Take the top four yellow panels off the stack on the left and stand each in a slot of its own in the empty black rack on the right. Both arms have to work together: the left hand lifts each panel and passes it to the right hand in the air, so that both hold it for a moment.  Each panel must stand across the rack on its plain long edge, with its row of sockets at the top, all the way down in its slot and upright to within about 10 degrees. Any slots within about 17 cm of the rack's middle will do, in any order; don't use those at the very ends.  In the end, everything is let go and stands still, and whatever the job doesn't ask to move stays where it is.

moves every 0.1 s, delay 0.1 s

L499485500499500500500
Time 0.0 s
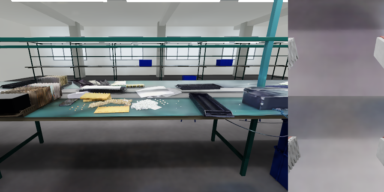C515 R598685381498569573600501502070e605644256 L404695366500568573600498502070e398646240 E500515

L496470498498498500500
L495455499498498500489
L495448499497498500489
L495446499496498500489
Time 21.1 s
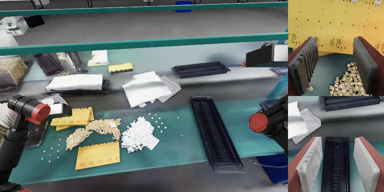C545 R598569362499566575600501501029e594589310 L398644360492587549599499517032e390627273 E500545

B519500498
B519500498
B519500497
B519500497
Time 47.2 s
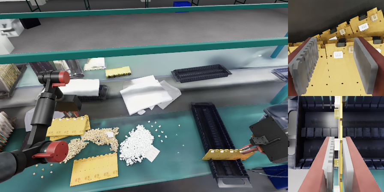C545 R602644311449586500499500600007e648616253 L397659367498599512600501502032e414609294 E500545

L495501498e498497503
hold
hold
hold
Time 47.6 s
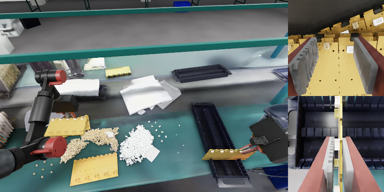C545 R602644311449586500499500600007e648616253 L395660366499600509600500506032e413608296 E500545

hold
R500500500500500500522 L497501499
R500500500500500500522 L494502497
R500497499500500500516 L493502497500499501500
R501493500 L493503497
R501492500 L494503497
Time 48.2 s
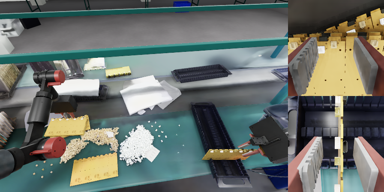C545 R602644311450586500499500600028e648616253 L392661366499600509600501506032e412608295 E500545

R501492500 L494502497499500501500
R501494500 L496501498
R500495500 L498502499
R500495500 L500503500
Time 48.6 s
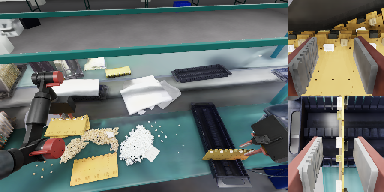C545 R603642311450587499499500600028e648615254 L390661365498600509600502507032e411609295 E500545

R501494500 L500502500
R501495500 L500502500
R501496501
R500496500 L500502500
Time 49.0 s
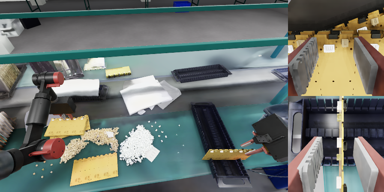C545 R603640311450587499499500600028e648615255 L390662365498600509600502507032e411609295 E500545

R500496500
R501496500 L500502500
R501496500
R500497500
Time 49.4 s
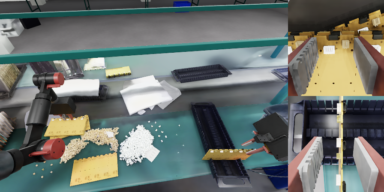C545 R603638311450587499499500600028e648615256 L390663365498600509600502507032e411609295 E500545

R500497500 L500500500500500500468
R501496500 L500500500500500500468
R501496500 L500501500500500500478
R500496500 L500500500500500500479
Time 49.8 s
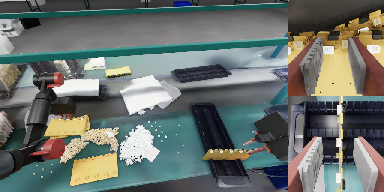C545 R603637311450587499499500600028e649614256 L390663365498600509600502507022e411609294 E500545

R500496500 L500500500500500500479
R501496500
R500497500
hold
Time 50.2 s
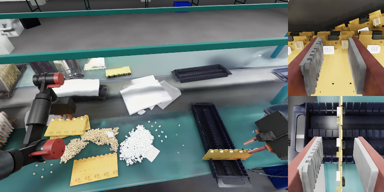C545 R604636311450587499499500600028e649614257 L390663365498600509600502507022e411610294 E500545

hold
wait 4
L500492500506500500490
L500484499511500501490
L501480496515500501490
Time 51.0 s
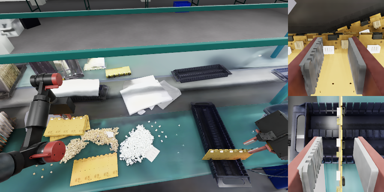C545 R604636311450587499499500600028e649614257 L389661365497599515600502507022e412612292 E500545

L501476495518500501490
L507472492518502501490
L513468491518504501490
L518468491515506500490
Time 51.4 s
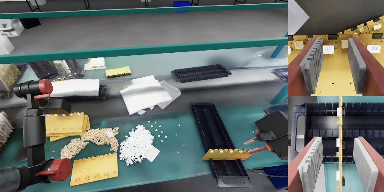C545 R604636311450587499499500600028e649614257 L391649363496592540600502505022e419621282 E500545

L521471491512507500490
L513484495506504500490
L504497499
hold
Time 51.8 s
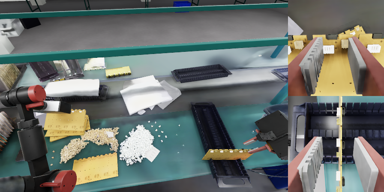C545 R604636311450587499499500600028e649614257 L398640361499585553600502499022e424624276 E500545

hold
hold
L505499502501502500490e500501499
L519496507503505501490e502502496
L538493513506510501490e504504493
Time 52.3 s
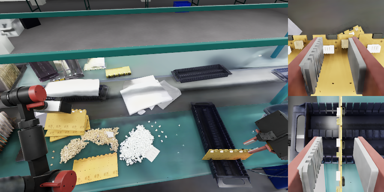C545 R604636311450587499499500600028e649614257 L400639361500585553600503497022e424624276 E500545

L558491515508515501490e505506490
L576489513509519500490e506506488
L591488507509521498490e507506487
L601487497510523496490e509507485
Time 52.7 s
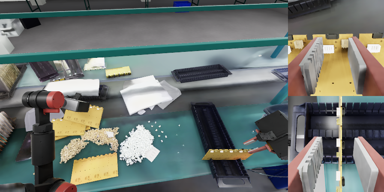C545 R604636311450587499499500600028e649614257 L427635367513578562596505473022e426626272 E500545

L605485486510523495490e510507484
L603484476508522493490e509506485
L594484469507521492490e509504486
L579485466505518493490e508504487
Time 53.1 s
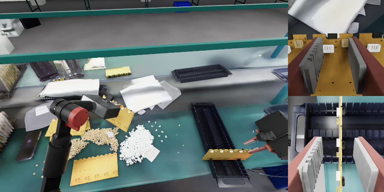C545 R604636311450587499499500600028e649614257 L470629361540567563583504444022e429629266 E500545

L559488470503513494490e506502491
L535492481502508496490e503501494
L512497493501503499490e501501497
L502499499
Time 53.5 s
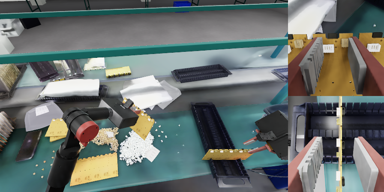C545 R604636311450587499499500600028e649614257 L492625350555561558572501431022e432630262 E500545

hold
hold
hold
R497500504499502501500e497501502
R488501514498506503500e489506510
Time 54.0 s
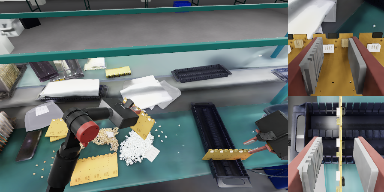C545 R603635311450586499499500600028e648614258 L492624350555560558572501431022e432630262 E500545

R474501527497511506500e478511519
R460500539495515508500e467513528
R448498546492518510500e457513536
R435494550490519512500e447510540
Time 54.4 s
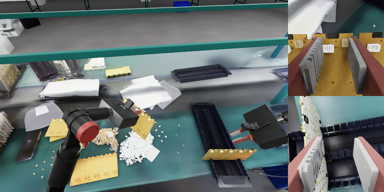C545 R591635324442581504518508598028e637618267 L492624350555560558572501431022e432630262 E500545

R424490549487519512500e439506542
R414487545485517511500e433499541
R407483538484515510500e430492538
R404479528483513508500e429486532
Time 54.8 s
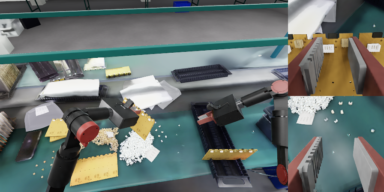C545 R558631343431572506542533585028e612619283 L492624350555560558572501431022e432630262 E500545

R405477518483511505500e431481526
R410477508485508503500e436479519
R419479499488506501500e444479512
R433482494490505500500e454481506
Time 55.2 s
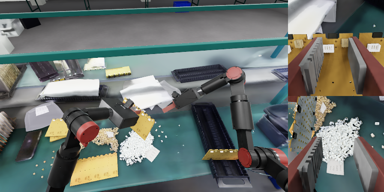C545 R519623350427568500551555566028e585612293 L492624350555560558572501431022e432630262 E500545

R451486493493503499500e466484503
R471492495496501499500e481490502
R489497498e493496500
hold
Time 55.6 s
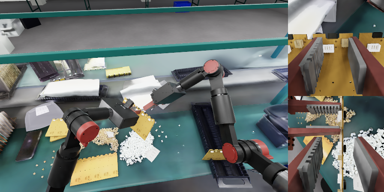C545 R502618347427569497554560558028e572607294 L492624350555560558572501431022e432630262 E500545

hold
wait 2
L503492503
L506484507
L508481508
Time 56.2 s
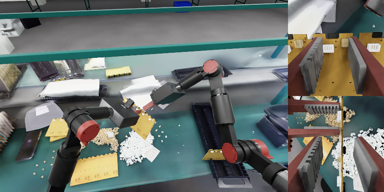C545 R502618347428569497555560558028e571606294 L493623351555561558572501431022e433629264 E500545

L508483508
L504490504
L501497501
hold
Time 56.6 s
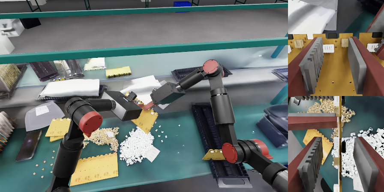C545 R502618347428569497555560558028e571606294 L495617354555560558572501431022e436626268 E500545

hold
hold
R500499500500500500472
R500500500500500500472
R500500500500500500482
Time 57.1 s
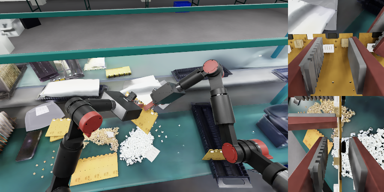C545 R502618347428569497555560558013e571606294 L495617354555560558572501431022e436626268 E500545

R500499500500500500494
R500500500500500500494
R500500500500500500495
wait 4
L500499500500500500514
L500499500500500500510
L500500500500500500506
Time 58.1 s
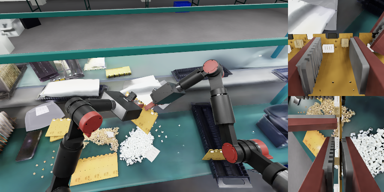C545 R502618347428569497555560558006e571606294 L495617354555560558572501431029e436626268 E500545

hold
hold
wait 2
L493491493
L486482486
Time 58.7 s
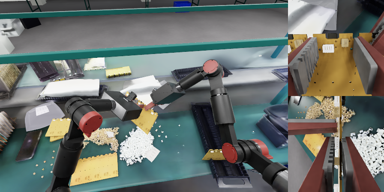C545 R502618347428569497555560558006e571606294 L494617353555560558572501431031e436626269 E500545

L491489491
L498497498
hold
hold
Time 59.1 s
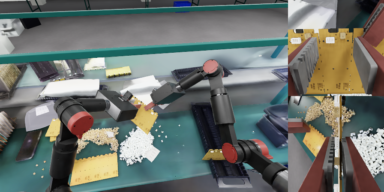C545 R502618347428569497555560558006e572607294 L491613350555560558572501431031e436625269 E500545

R504501501e503502500
R515504504503499500494e511505500
R531508507506497500494e522508500
R546512508509495499495e532511500
R558515508511494498494e541513498
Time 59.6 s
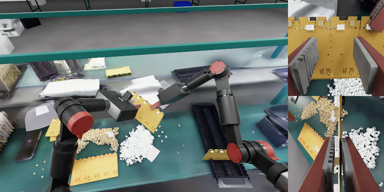C545 R511620350428569499553556564006e578609295 L491613350555560558572501431031e436625269 E500545

R568517505512492497494e549513495
R575518499514490496494e555513491
R580518493515489494494e559512485
R583518486514488493495e562509481
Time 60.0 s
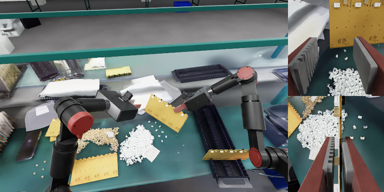C545 R540627351431572504545539581006e599614292 L491613350555560558572501431031e436625269 E500545

R583516480514486492495e562505476
R579514473513485491495e560501472
R574511468512484491495e557497470
R568508465510484491495e552494469
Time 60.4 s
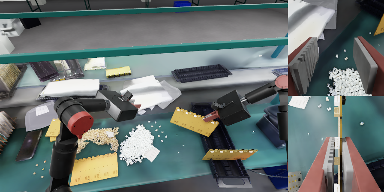C545 R574633342439579505528515595006e624616282 L491613350555560558572501431031e436625269 E500545

R559505465508485492495e546491470
R549503467506486493495e538489473
R539502471504488494495e530489477
R528500478503491495495e522491483
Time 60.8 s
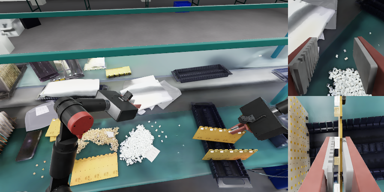C545 R597635328447585502506502600006e642613271 L492613350555560558572501431031e436625269 E500545

R516500487501495497495e512494490
R506500495e504497497
hold
hold
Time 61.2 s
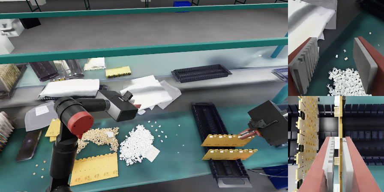C545 R603635323450587500500500600006e647611267 L491613350555560558572501431031e436625269 E500545

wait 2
R500501500
R500503499
R500504499
R500504499
R501503499
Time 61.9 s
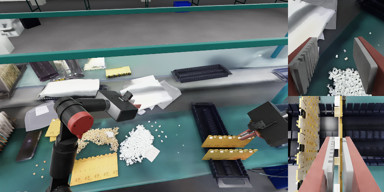C545 R603637322450587500499500600006e647611266 L491613350555560558572501431031e436625269 E500545

R501502499
R500502500
R500503500
R500503500
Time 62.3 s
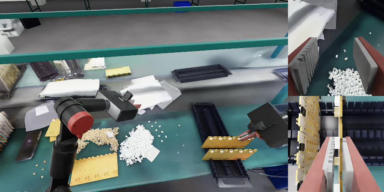C545 R603638322450587499499500600006e648611265 L491613350555560558572501431031e436625269 E500545

R500502500
hold
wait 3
R500501502
R500502502
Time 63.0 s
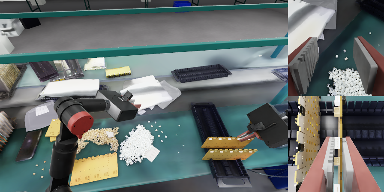C545 R603638322450587500499500600006e648611265 L491613350555560558572501431031e436625269 E500545

R500503501
R500502501
R499502500
hold
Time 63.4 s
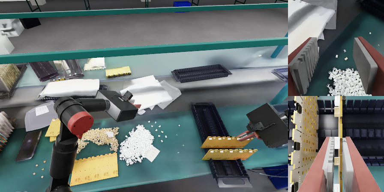C545 R603639323450587500499500600006e647612265 L491613350555560558572501431031e436625269 E500545

R500501500
R500502500
R500502500
R500502500
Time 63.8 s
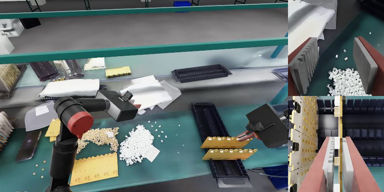C545 R603640323450587500499500600006e647612264 L491613350555560558572501431031e436625269 E500545

R500503500
R500504500
R500503500
R500503500
